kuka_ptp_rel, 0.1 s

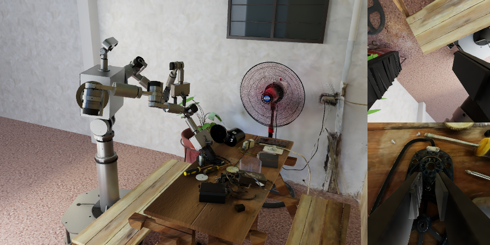R joints -1 106 -10 -16 64 65 91, 592 -89 27, 57 -25 -78, -41 -91 0, 18. L joints 41 72 -94 -113 -52 148 -9, 333 448 168, -5 1 -100, -70 -72 2, 72. Camera 617 -1835 875, -10 93 -34, 99 11 0

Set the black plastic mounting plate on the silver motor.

R: PTP_REL {A1 -0.08, A2 0.45, A3 0.10, A4 0.67, A5 -0.15, A6 -0.08, A7 -0.07}
R: GRIP(17.8)
